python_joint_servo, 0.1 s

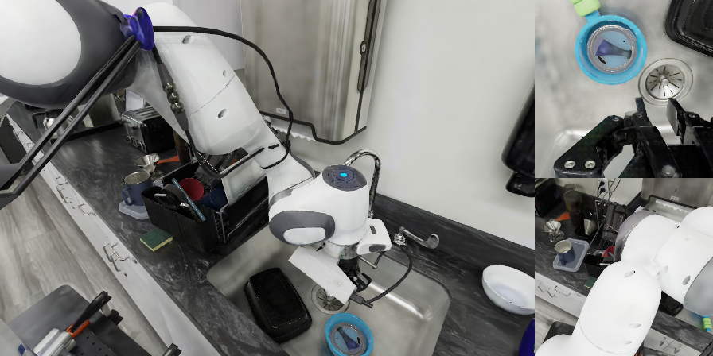R joints -23 35 -13 -115 29 157 -45, 514 -379 180, 18 -4 -98, 28 96 1, 29. Camera 71 -458 740, 73 46 -51, 52 -85 -3
arm.servo_j([-0.408, 0.615, -0.221, -2.010, 0.512, 2.743, -0.777])
arm.gripper.move(0.029)

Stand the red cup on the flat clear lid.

arm.servo_j([-0.333, 0.388, -0.266, -2.129, 0.437, 2.584, -0.694])
arm.gripper.move(0.030)
